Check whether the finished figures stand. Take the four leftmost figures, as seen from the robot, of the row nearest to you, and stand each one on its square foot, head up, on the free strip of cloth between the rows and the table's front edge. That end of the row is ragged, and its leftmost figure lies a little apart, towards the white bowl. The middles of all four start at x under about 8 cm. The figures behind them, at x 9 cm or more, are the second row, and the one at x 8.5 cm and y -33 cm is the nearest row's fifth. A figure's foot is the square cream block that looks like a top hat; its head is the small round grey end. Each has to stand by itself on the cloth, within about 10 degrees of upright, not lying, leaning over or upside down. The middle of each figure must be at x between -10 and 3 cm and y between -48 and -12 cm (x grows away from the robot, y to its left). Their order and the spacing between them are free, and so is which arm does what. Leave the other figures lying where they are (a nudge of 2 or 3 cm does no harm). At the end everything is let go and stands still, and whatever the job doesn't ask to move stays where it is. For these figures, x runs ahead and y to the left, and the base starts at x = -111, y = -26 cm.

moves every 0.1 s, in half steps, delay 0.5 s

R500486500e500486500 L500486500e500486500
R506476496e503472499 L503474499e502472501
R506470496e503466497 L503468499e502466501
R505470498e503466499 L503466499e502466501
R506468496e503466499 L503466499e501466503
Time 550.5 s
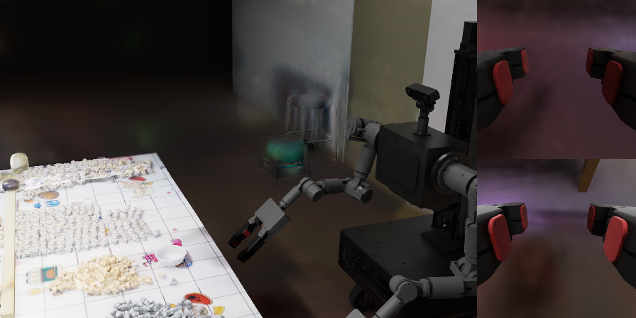C521 R497822810429567479467495594106e634762865 L562837611429566475466499594106e708764655 E500521

R505468498e503464499 L503466499e501464503
R503468497e501464498 L503468499e502464501
R503470497e501466498 L503468499e502466501
R505470498e503466499 L503466499e502466501
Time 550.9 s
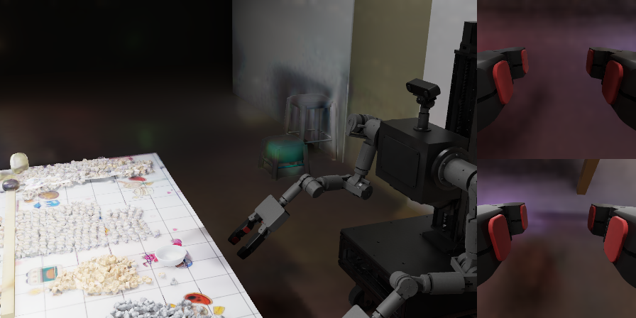C521 R497816810429568479467495594106e634757865 L562831611430566475466499594106e708759655 E500521

R506468496e503466499 L503466499e502466501
R503468497e501466498 L503466499e502466501
R503470497e501466498 L503466499e502466501
R506470496e503466499 L503468499e502464501
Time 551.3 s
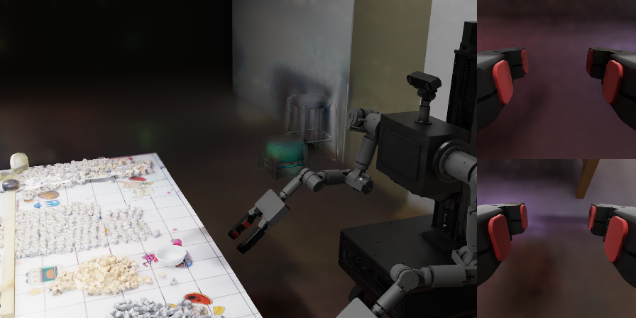C521 R497809810429568479467495594106e634750865 L562824611430566475466499594106e708752655 E500521

R505468498e503464499 L503468499e501464503
R503468497e501466498 L503466499e501466503
R503468497e501466498 L503466499e502466501
R505468498e503466499 L503468499e502466501
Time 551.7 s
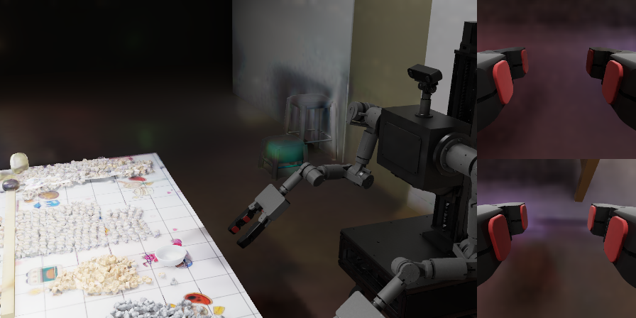C521 R497802810429568479467495594106e634743865 L562817611430566475466499594106e708745655 E500521

R505468498e503466499 L503466499e500466500
R503470497e501466498 L503466499e502464501
R503470497e501464498 L503468499e500464500
R505468498e503466499 L503466499e500466500
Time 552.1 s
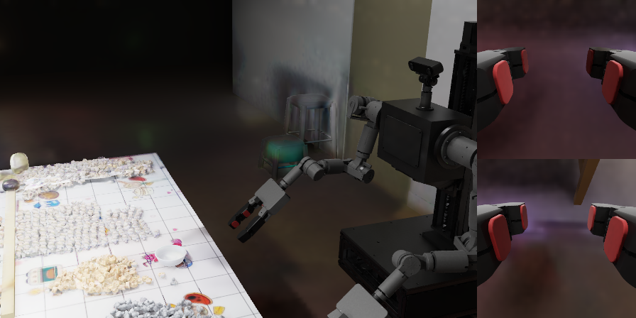C521 R497795810429567479467495594106e634736865 L562810611430566475466499594106e708738655 E500521

R505468498e501466498 L503466499e499466502
R503468497e501466498 L503468499e499466502
R504468495e501464498 L502468501e500464500
R505470498e503466499 L502468501e500464500
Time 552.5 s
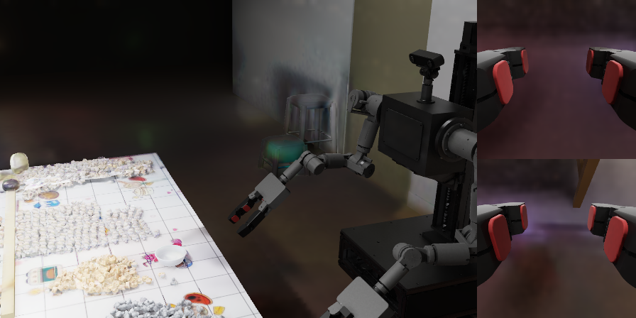C521 R497787810429567479467495594106e634729865 L562803611430566475466499594106e708731655 E500521

R505470498e503466499 L503466499e500466500
R503470497e501466498 L503466499e500466500
R503468497e501466498 L501466498e499466502
R505468498e503466499 L503466497e499466502
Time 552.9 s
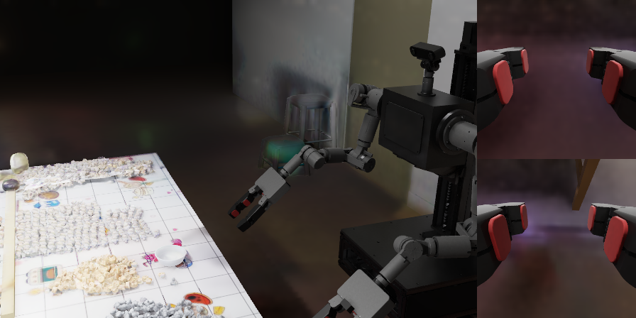C521 R497780810429567479467495594106e634722865 L562796611430566475466500594106e708724655 E500521

R505468498e503466499 L503468499e502464501
R503468497e501464498 L503468499e500464500
R503470497e501466498 L503466499e502466501
R505468498e501466498 L503466499e502466501
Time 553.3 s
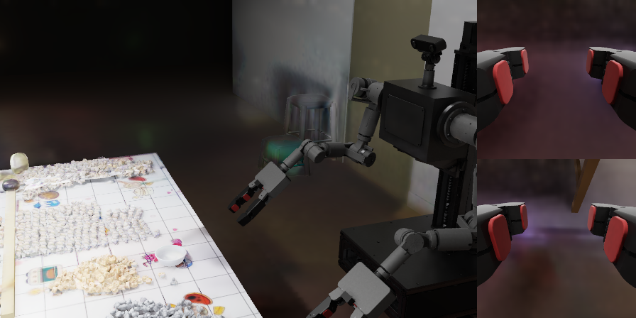C521 R497774810429567479467495594106e634715865 L562789611430566475466500594106e708717655 E500521

R505468498e503466499 L503468499e502466501
R503470497e501464498 L503468499e502464501
R503470497e501464498 L503466499e499464502
R505468498e501466498 L503466499e501466503
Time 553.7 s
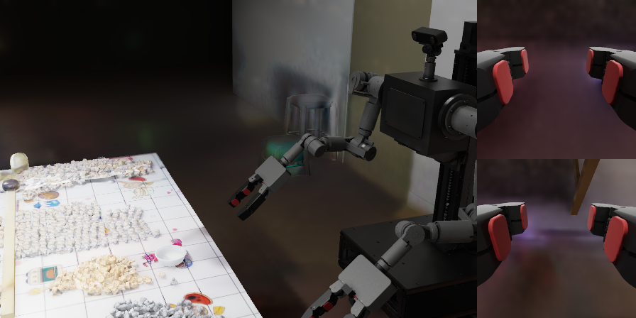C521 R497767810429567479467495594106e634708865 L562782611430566475466500594106e708710655 E500521

R505468498e501466498 L502466501e500466500
R504468495e501466498 L502466501e500466500
R504468495e501466498 L503468499e500466500
R505470498e503466499 L501468498e500466500
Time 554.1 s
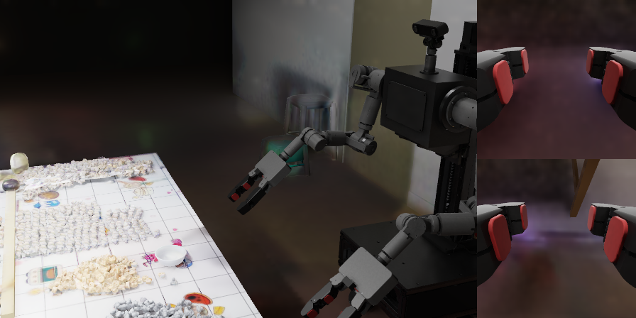C521 R497760810429567479467495594106e634701865 L562775611430566475466500594106e708703655 E500521

R505470498e503466499 L501466498e500464500
R505468498e503464499 L503466499e502464501
R503468497e501466498 L503466499e501466503
R503470497e501466498 L503466499e501466503
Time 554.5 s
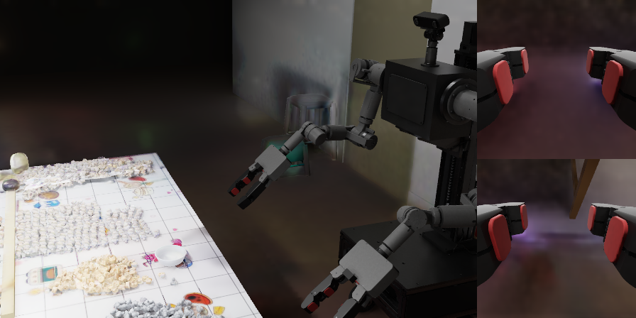C521 R497753810429568479467495594106e634694865 L562768611430566475466500594106e708696655 E500521

R503468497e501466498 L503466499e502466501
R505468498e503466499 L503466499e502464501
R505468498e503466499 L503468499e502464501
R504468495e501466498 L503468499e502466501
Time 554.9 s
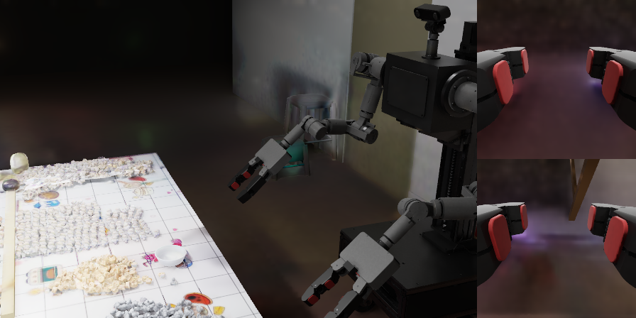C521 R497746810429568479467495594106e634687865 L562761611430566475466500594106e708689655 E500521

R503470497e501466498 L502466501e500466500
R505470498e503466499 L503466499e500464500
R505468498e503464499 L503468499e501464503
R505468498e501466498 L503468499e501466503
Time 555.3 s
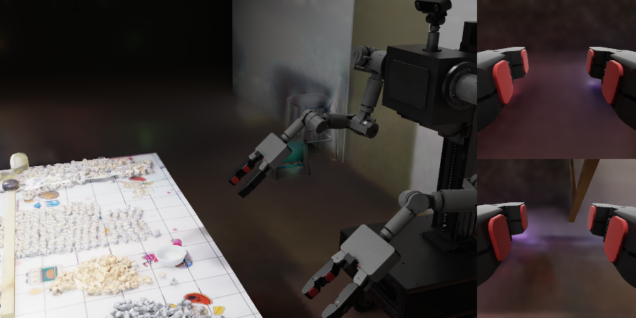C521 R497739810429568479467495594106e634680865 L562754611430566475466500594106e708682655 E500521

R503468497e501466498 L503466499e500466500
R503476497e501472498 L503474499e500472500
R506490496e503486499 L503486499e500486500
R505502498e503492499 Le499492502
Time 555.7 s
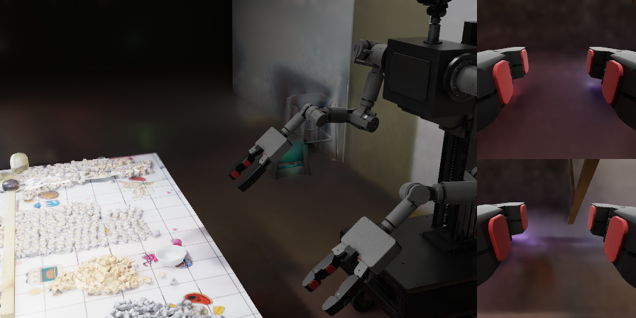C521 R497732810429568479467495594106e634673865 L562747611430566475466500594106e708675655 E500521

R505504498e504492499 Le499492502
R503502497e503492497 Le500492500
R503502497e503492497 Le500492500
R506504496
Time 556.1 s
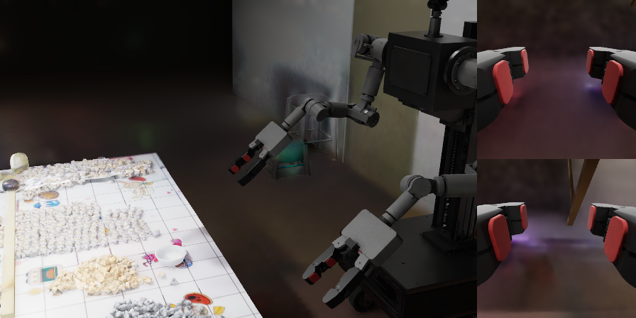C521 R497727810429567479467495594106e634669865 L562742610430566475466499594106e708670655 E500521

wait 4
L504498495
L510492489501498498500
L520484477502496494500
L531478466505494493500
L542472457505492493500
L549466451505490491500
L559460444506490489500
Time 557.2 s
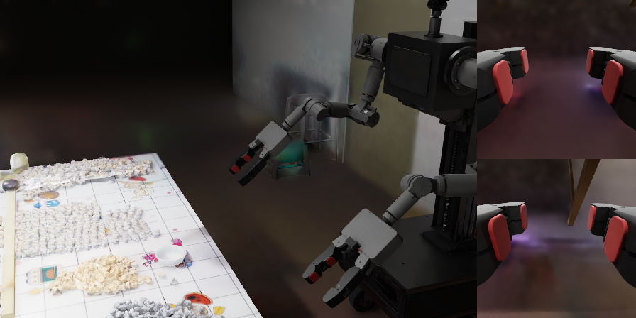C521 R497727809429568479467495594106e634669865 L563741610430567475465499594106e708670654 E500521

L565456440506490489500
L574454439506488487500
L580450439507486486500
L587448439507486486500
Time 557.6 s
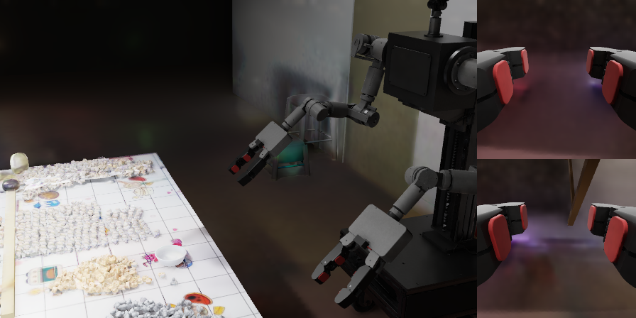C521 R497727810429568479467495594106e634669865 L572736601436572473459498591106e709669648 E500521

L590446440509486486500
L594446443509486486500
L595444444509486486500
L595446450509486486500
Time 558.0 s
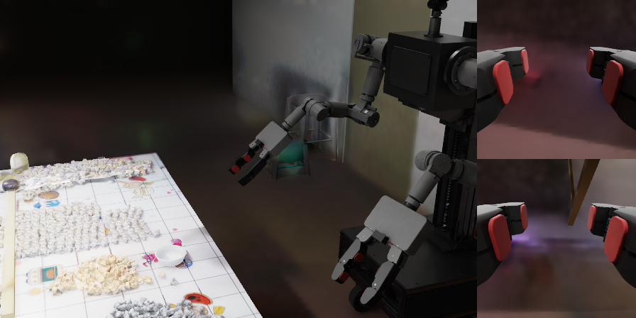C521 R497727810429568479467495594106e634669865 L588725587446579471451498587106e708666638 E500521

L595448457509486486500e439478487
L590450461506488487500e460472469
L586452466506488489500
L580458471506490489500
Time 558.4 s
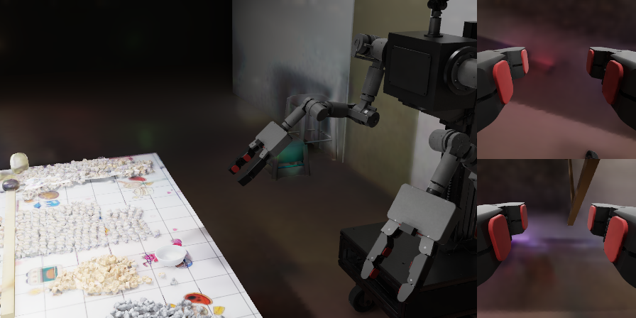C521 R497727810429568479467495594106e634669865 L609714574458586471441499581106e703661630 E500521

L575462473505492491500
L563466477505492493500
L553474482505492493500
L536482489502496494500
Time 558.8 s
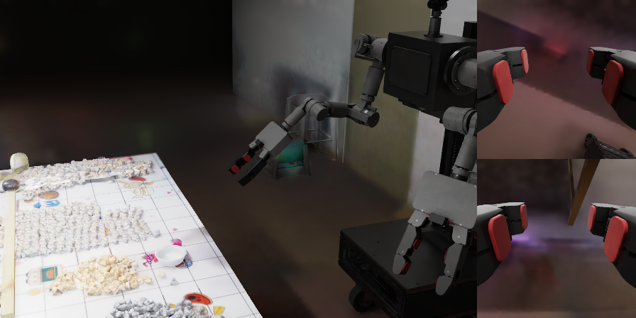C521 R497727810429568479467495594106e634669865 L628703565469591472433500575106e693656626 E500521

L522488493
L510494497e492496499
Le489498502
hold
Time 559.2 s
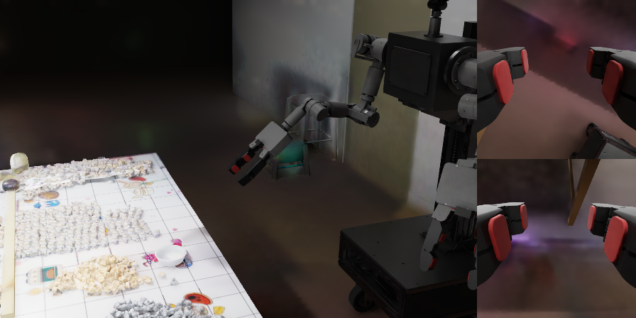C521 R497727809429568479467495594106e634669865 L643696561476594474429502570106e692651619 E500521

hold
hold
B505499495
B510499490
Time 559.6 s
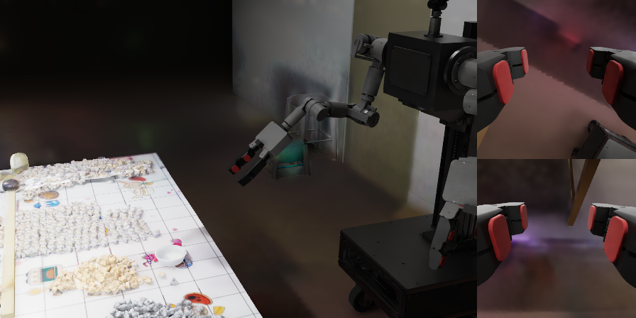C521 R497727809429568479467495594106e634669865 L646695560477594474429502570106e691649617 E500521

B515498485
B518498482
B520497480
B520497479
B520497479
B520497479
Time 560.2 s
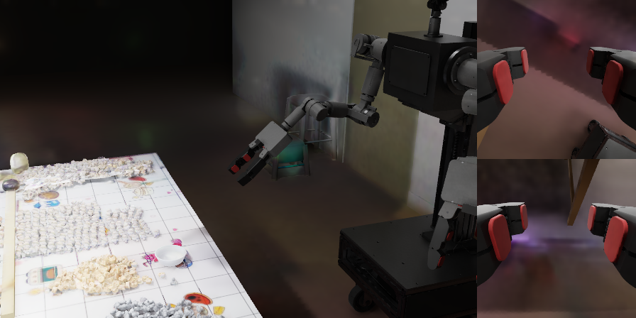C521 R496727811429568479468495595106e634669865 L643695560477594474429503571106e688649617 E500521

B520497478
B520497478
B521497478
B521497478
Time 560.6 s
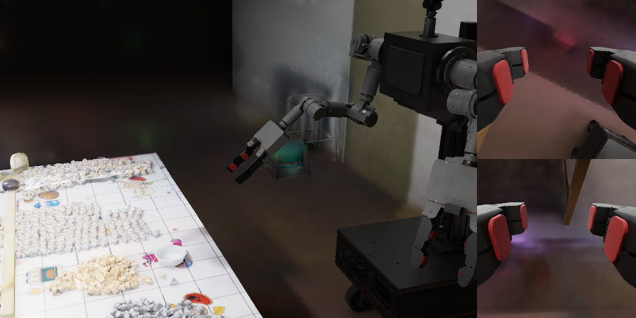C521 R493727817428568482471495596106e633669866 L630695561476594475432503573106e679649616 E500521

B521497479
B521497479
B520497479
B520497478
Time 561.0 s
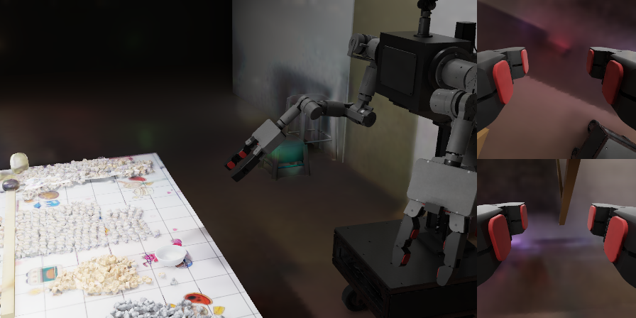C521 R490727823428568485475495597106e631669868 L618695562475594476435503576106e668649616 E500521

B520497478
B520497478
B521497478
B521497478
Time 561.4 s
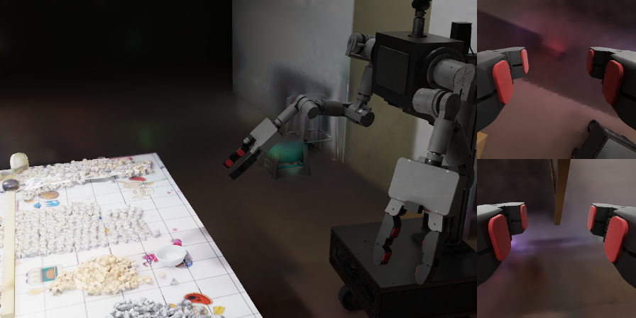C521 R487727830427568487479495598106e630669869 L605695564474594477438503578106e657649616 E500521

B521497478
B521498479
B520498479
B520498479
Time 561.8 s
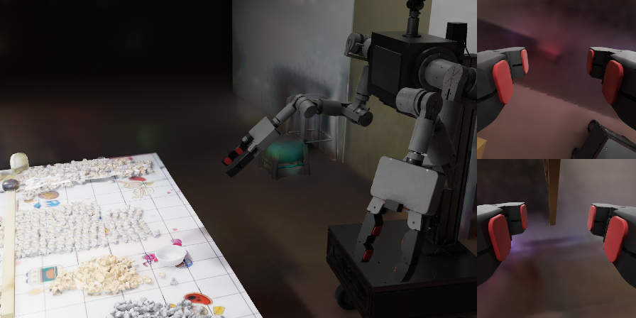C521 R485727837427568490482495598106e629669870 L593695567474594478441503580106e647649616 E500521

B520497479
B520497478
B521497478
B521497478
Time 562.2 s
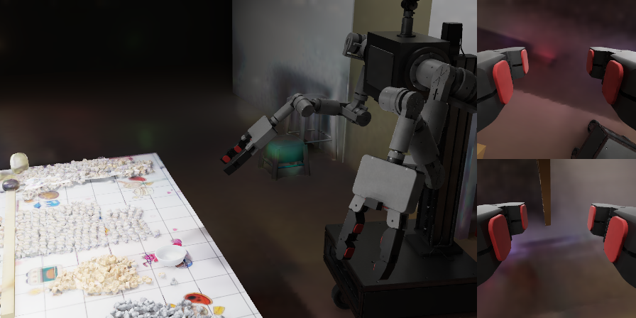C521 R483727844427568493486495599106e628669872 L580695570473594479444503583106e636649617 E500521

B521497478
B521497478
B520498478
B520498479
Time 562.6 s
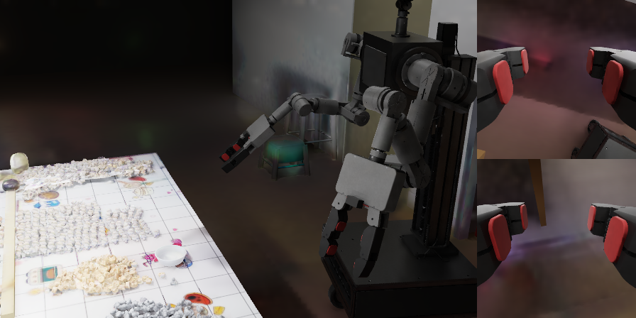C521 R481727851426568496490495599106e628669873 L568695573472594480447503585106e626649618 E500521

B520498478
B520497479
B521497479
B521497478
